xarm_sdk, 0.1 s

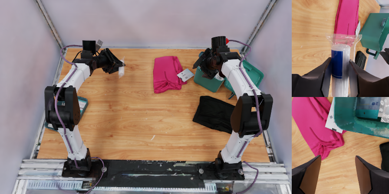R 453 -231 170, 56 10 -82, -48 -77 -42, 58. L 479 166 172, 59 -59 -56, 15 -60 79, 28. Camera -170 18 979, 50 2 -87, 2 -100 -1
right.set_servo_cartesian([453.0, -230.6, 170.2, -152.8, -22.9, -43.0])
right.set_gripper_position(575)
left.set_servo_cartesian([478.9, 165.8, 171.5, 125.4, -15.5, 34.2])
left.set_gripper_position(272)

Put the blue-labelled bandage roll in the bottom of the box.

right.set_servo_cartesian([450.2, -189.7, 217.5, -136.6, -23.2, -47.8])
right.set_gripper_position(582)
left.set_servo_cartesian([453.6, 130.5, 194.8, 114.8, -10.4, 31.3])
left.set_gripper_position(0)
